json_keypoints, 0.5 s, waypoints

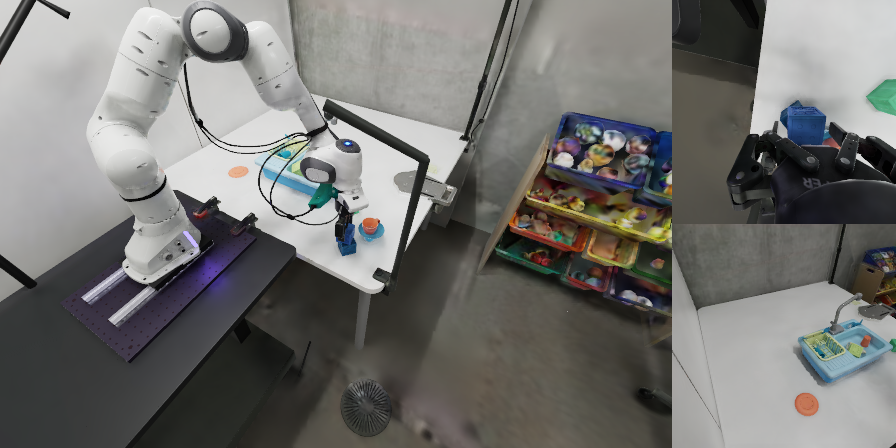R 363 -394 87, 0 0 -100, 98 19 0, 87. Camera -265 -733 848, 60 36 -71, 51 -86 -1
{"arm": {"points": [363.5, -394.4, 206.7, 310.4, -404.3, 86.9, 415.6, -384.2, 86.6]}}

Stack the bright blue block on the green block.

{"arm": {"points": [363.7, -394.3, 206.7, 332.2, -400.4, 86.8, 394.5, -387.9, 86.6]}}
